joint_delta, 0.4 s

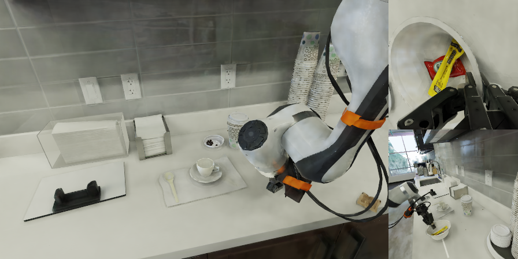R joints 21 23 -11 -137 -58 136 61, 450 -47 35, 1 -65 -76, -1 76 -65, 11. Camera 219 508 527, 69 -54 -48, -64 -77 -5

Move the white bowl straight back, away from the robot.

R498461504488519481468499
